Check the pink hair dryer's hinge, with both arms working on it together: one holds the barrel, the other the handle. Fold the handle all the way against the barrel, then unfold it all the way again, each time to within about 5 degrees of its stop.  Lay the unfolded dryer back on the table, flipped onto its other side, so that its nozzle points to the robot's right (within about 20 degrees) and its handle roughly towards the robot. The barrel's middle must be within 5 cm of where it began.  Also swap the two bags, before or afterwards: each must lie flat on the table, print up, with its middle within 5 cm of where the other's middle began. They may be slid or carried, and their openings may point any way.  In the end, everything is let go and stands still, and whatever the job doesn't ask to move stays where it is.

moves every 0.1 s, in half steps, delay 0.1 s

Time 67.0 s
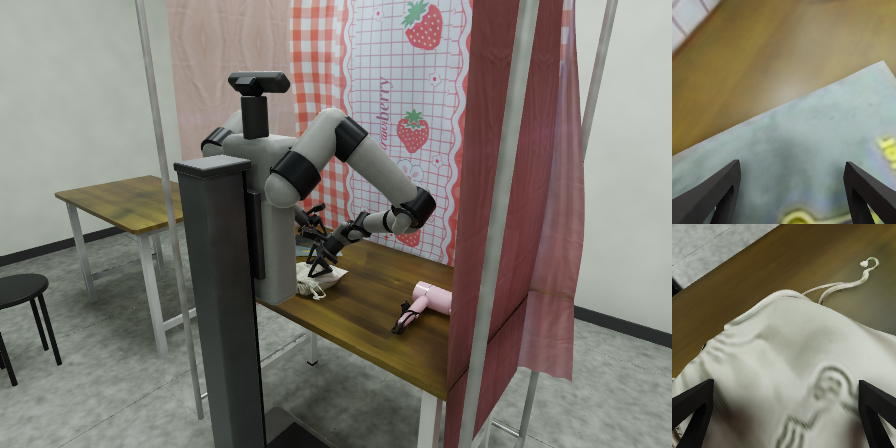C520 R476650548432573493488498599090e544573478 L487657635572565478471499404063e412576581

R487514485
R487516485
R490516485
R490516485
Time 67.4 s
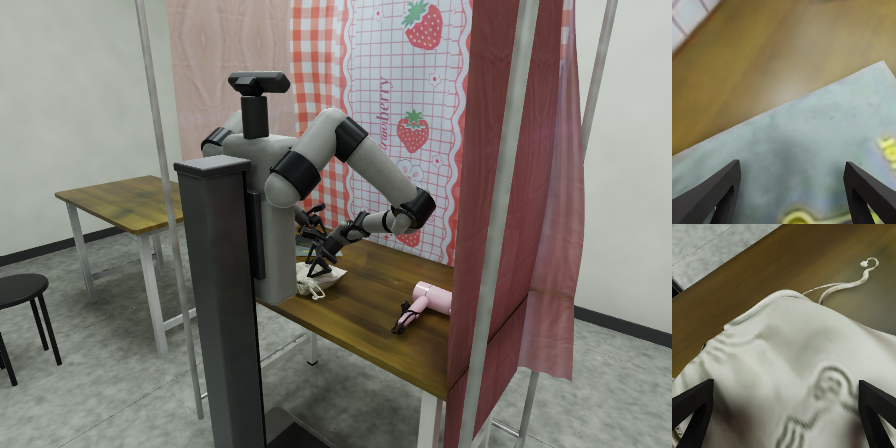C520 R475650548432573493487498599090e543573478 L487657635572565478471499404063e412576581

R493516485
R493516485
R493516485
R494516484
R494516484
R494516484
R487516482496496498500
R482516479496494498500
R472516474496492498500
R467516470494492500500
R471516472494494500500
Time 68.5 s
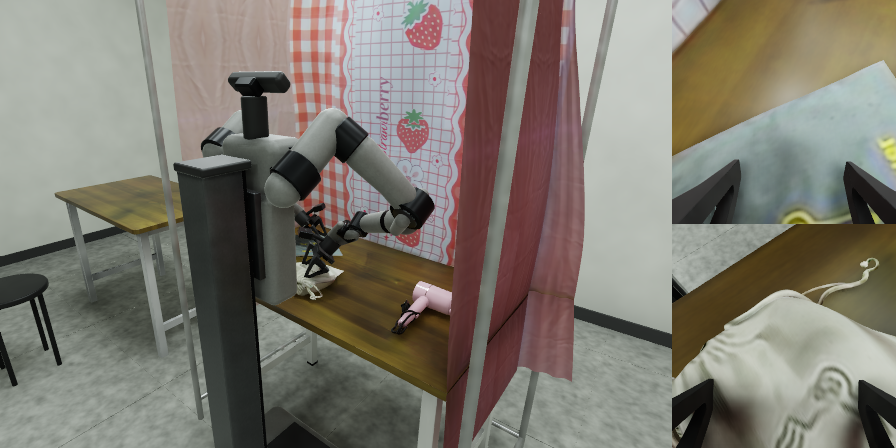C520 R472650547432573491484497599090e543574479 L487657635572565478471499404063e412576581

R472516474493494498500
R468516472494492500500
R474516472494494500500
R487494475494498500500
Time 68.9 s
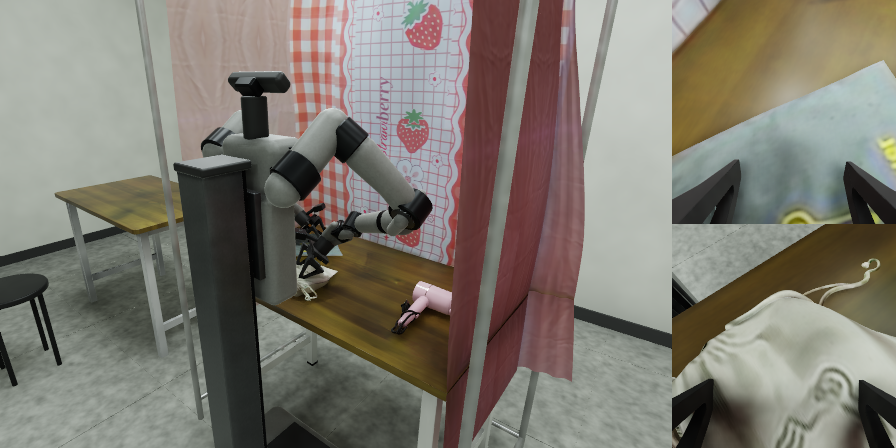C520 R467650546432573489480497598090e543574479 L487657635572565478471499404063e412576581

R498470479
R535446476496512498500
R569434479499524498500
R597440476499534496500
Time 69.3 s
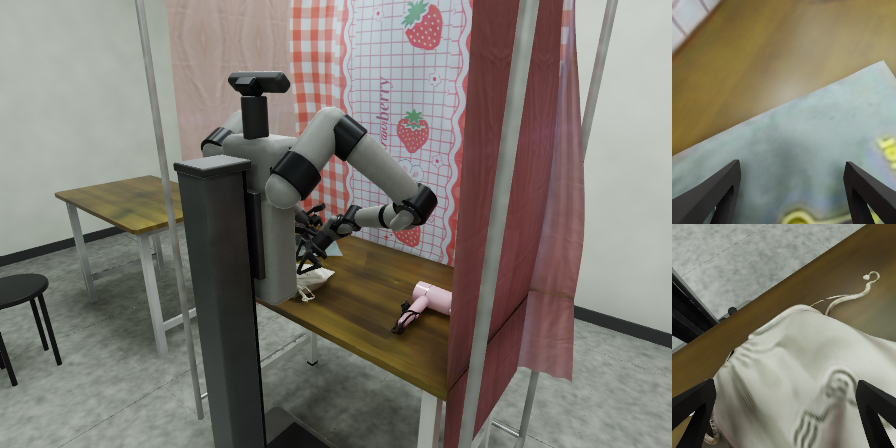C520 R468642541431571489483500599090e545569475 L487657635572565478471499404063e412576581

R608444479499538496500
R606440476500538497500
R603438476500538497500
R602438475500536497500
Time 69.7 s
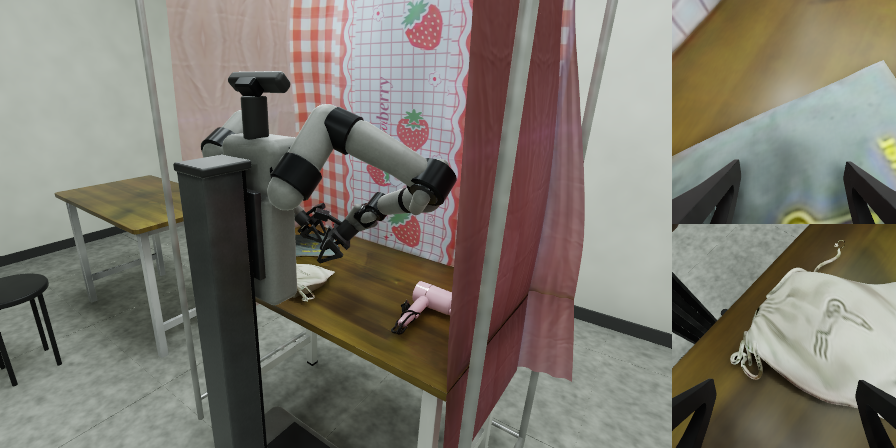C520 R488630536431572505509501600090e548551458 L487657635572565478471499404063e412576581

R603438476502536496500
R603438476502538496500
R603436476503538497500
R603436476503536497500
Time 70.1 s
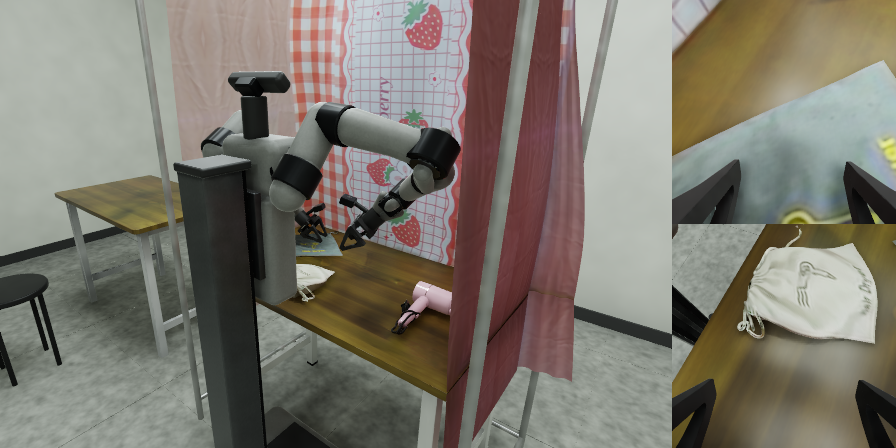C520 R508617530435573522533501594090e543534443 L487657635572565478471499404063e412576581

R602436475502536499500
R581448479500528497500
R565464481500522497500
R530480493500512500500
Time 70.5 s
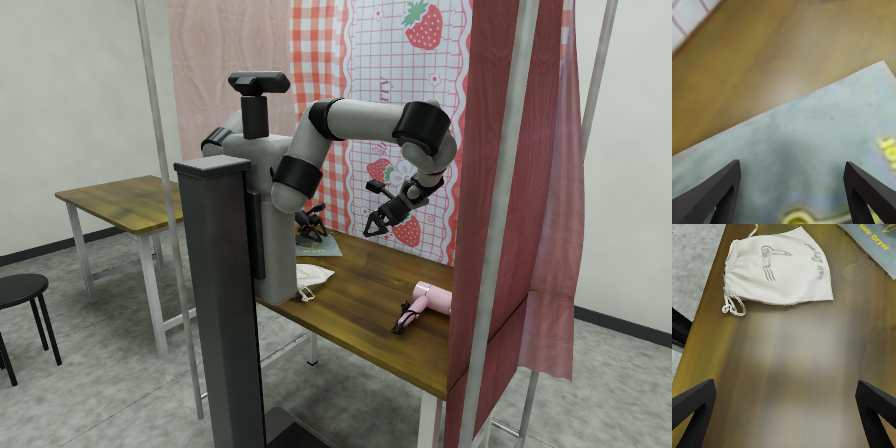C520 R525606526442573537554500584090e535523434 L487657635572565478471499404063e412576581

R512492498
hold
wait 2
L500504500
L499508498
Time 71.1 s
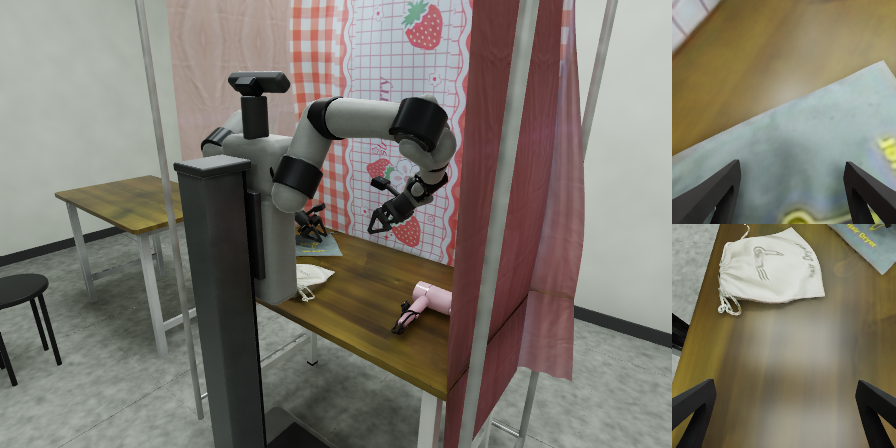C520 R528604526443573539556500583090e534521432 L487657635572565478471499404063e412576581

L499510498
L499510498
L500510500
L500508500
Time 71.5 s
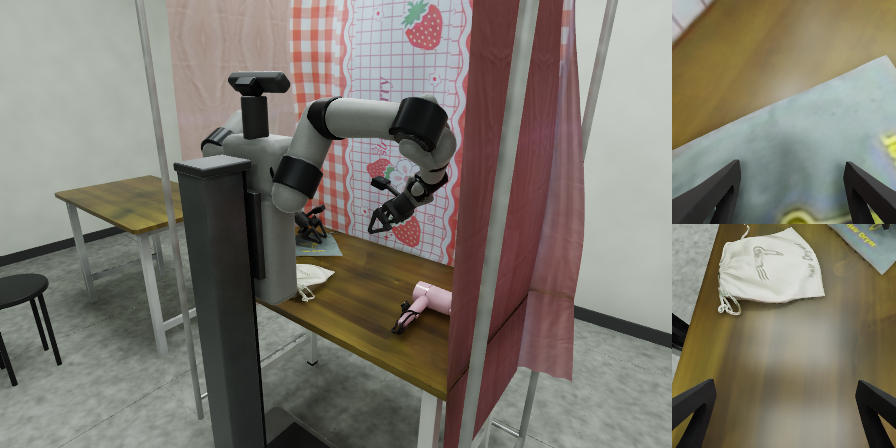C520 R528604526443573539556500583090e534521432 L487659635572565478471499404063e413577581

L500510500
L500510500
L502512499
L500510497
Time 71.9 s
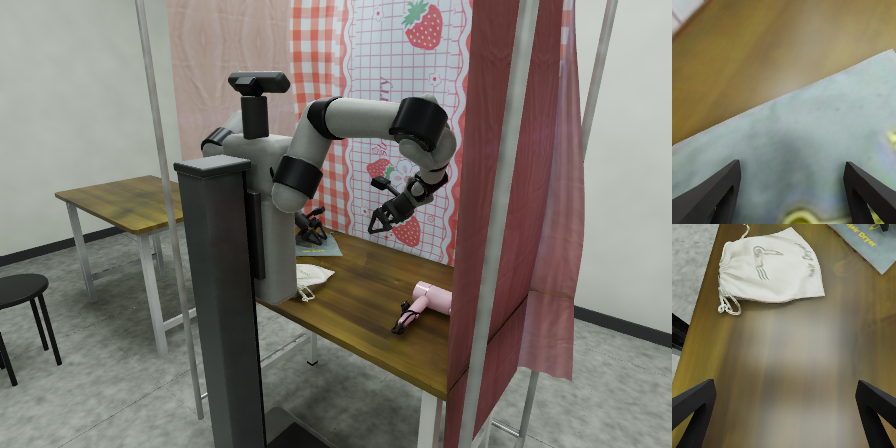C520 R528604526443573539556500583090e534521432 L487661636573565478471499404063e415579581

L500512497
L497516497
L496520495
L495520494
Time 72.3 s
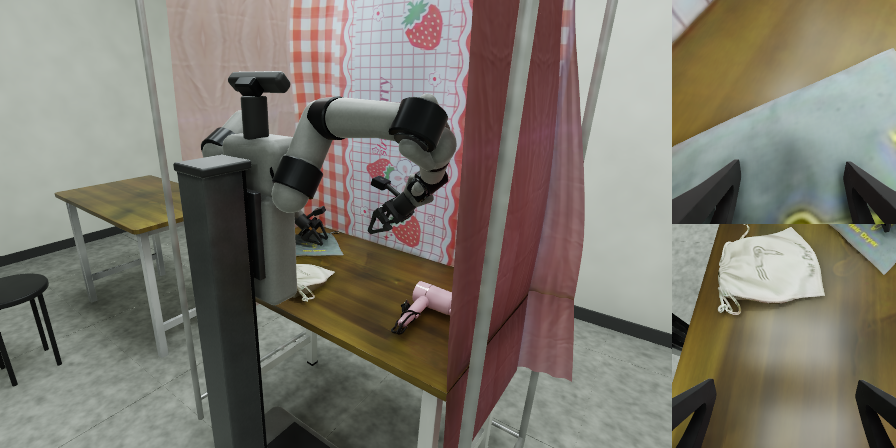C520 R528604526443573539556500583090e534521432 L488661637573564478471501404063e417580581

L500500500500500500500
L500500500
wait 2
L503504497
L505508496
L516508491500504500500
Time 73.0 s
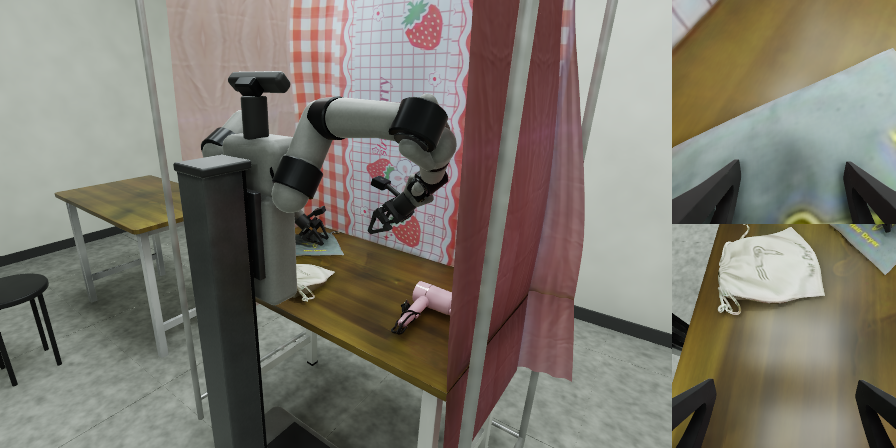C520 R528604526443573539556500583090e534521432 L489661637574564479471501404063e418580580

L520510486
L530510477498506501500
L538508473498510501500
L550508466498512501500
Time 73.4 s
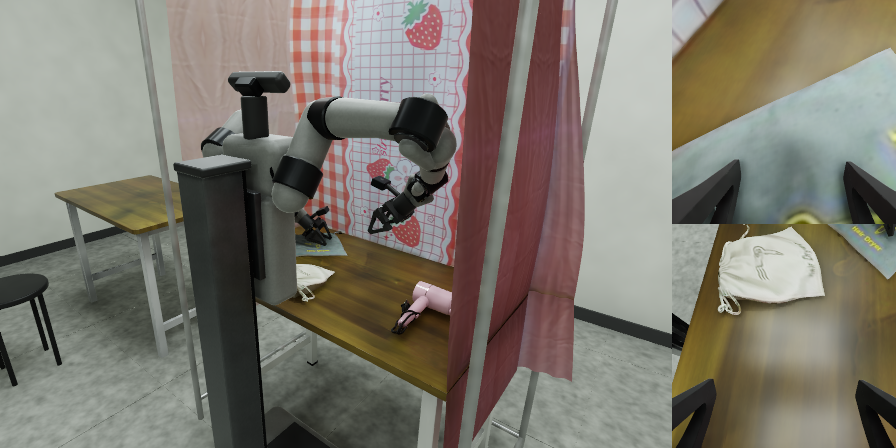C520 R528604526443573539556500583090e534521432 L493661636573564477468502405063e421581580

L551508465497510503500
L548508464497510503500
L548508464498512501500
L549508462498512501500
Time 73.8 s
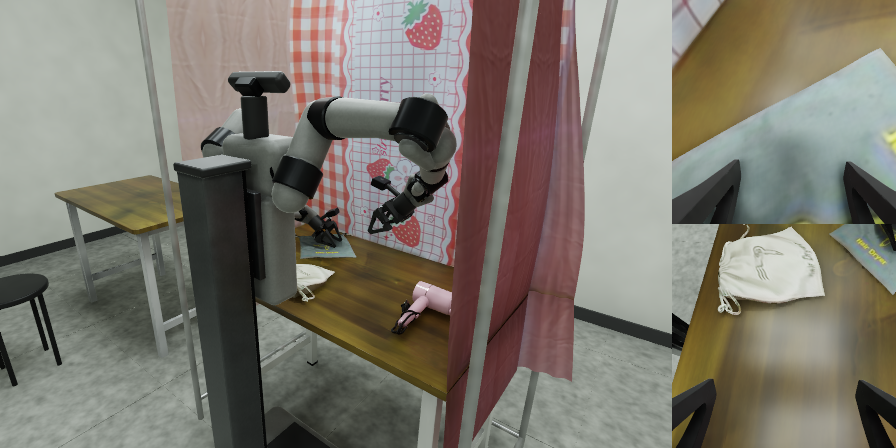C520 R528604526443573539556500583090e534521432 L503661630572564471461502408063e426582580

L546506461498510501500
L549508459500510503500
L549510459500512503500
L549510453498512501500
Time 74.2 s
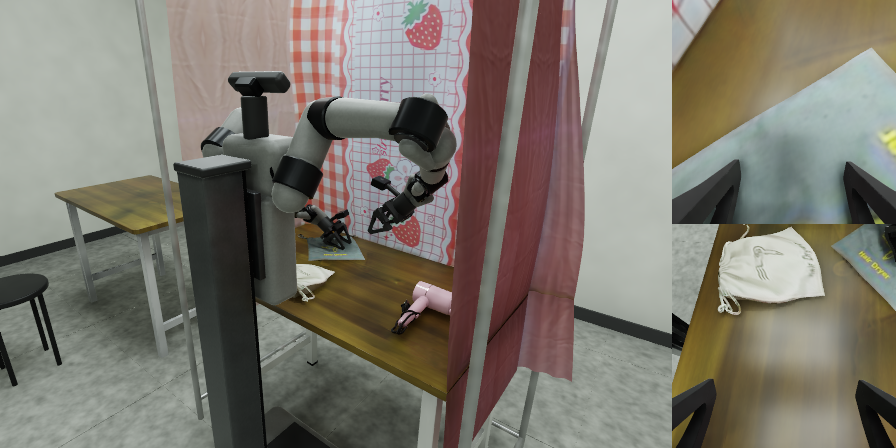C520 R528604526443573539556500583090e534521432 L512661624569564467455502411063e431582579

L547508453497510503500
L542510457498510504500
L544510455500510503500
L544508450498510501500
